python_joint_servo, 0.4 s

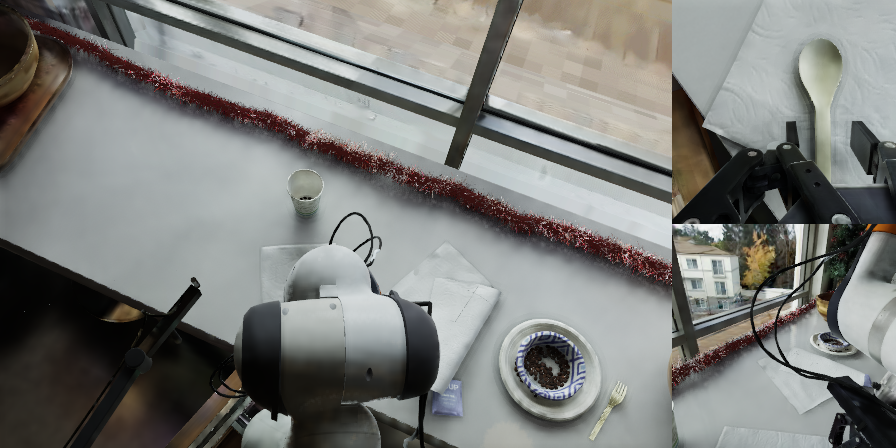R joints -2 7 43 -165 156 166 -4, 203 213 23, 17 40 -90, 93 -36 1, 44. Camera -19 -36 1270, 36 27 -89, 63 -78 1
arm.servo_j([-0.032, 0.128, 0.755, -2.872, 2.727, 2.889, -0.072])
arm.gripper.move(0.044)

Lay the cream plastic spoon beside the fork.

arm.servo_j([-0.035, 0.150, 0.741, -2.865, 2.723, 2.879, -0.088])
